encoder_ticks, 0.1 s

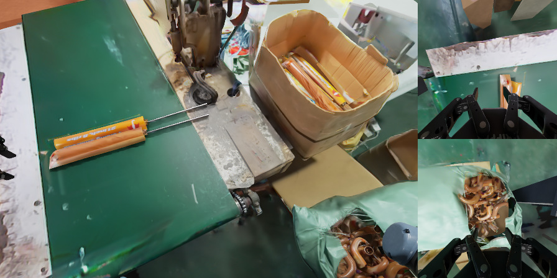R joints -124 -76 -153 -43 92 138, 136 -546 343, 0 5 -100, -13 99 5, 70. L joints -50 -97 -106 -70 86 -61, 483 509 495, 1 -9 -100, 98 18 0, 66. Camera 156 1 1080, 50 -8 -86, -15 -99 0
634,1179,311,1559,3099,3621,70,1477,945,846,1251,3022,1358,66

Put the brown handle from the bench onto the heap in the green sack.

634,1187,314,1549,3099,3621,70,1477,945,846,1251,3022,1358,67
